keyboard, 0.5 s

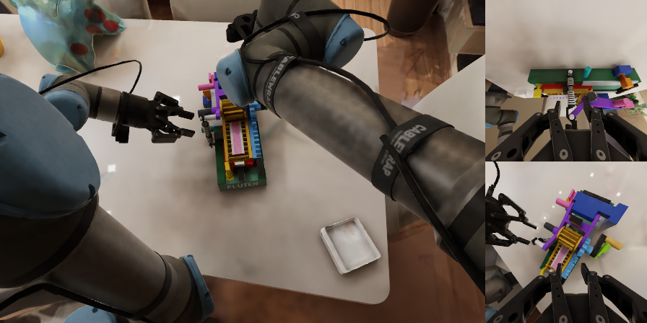R -27 575 463, -27 96 -4, 78 24 58, 44. L -188 625 442, 81 58 8, -10 0 99, 51. Camera 758, -7 88 46, 100 8 0

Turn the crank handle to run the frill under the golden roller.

R> d30 f4 w37 i4 q19 j14 x1
